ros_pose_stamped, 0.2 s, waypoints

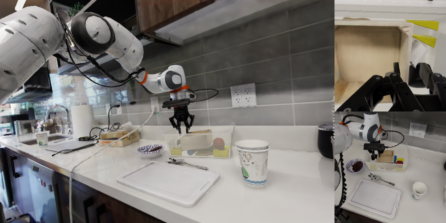R 740 -32 105, 1 -3 -100, -25 97 -4, 35. Camera 11 -502 268, 79 61 -5, 61 -79 -11
pose: {position: {x: 0.7399, y: -0.0316, z: 0.1047}, orientation: {x: -0.126, y: 0.992, z: -0.018, w: 0.005}}
gripper: {position: 0.0355}

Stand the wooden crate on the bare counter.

pose: {position: {x: 0.7406, y: -0.0357, z: 0.0925}, orientation: {x: -0.117, y: 0.992, z: -0.035, w: 0.010}}
gripper: {position: 0.0358}
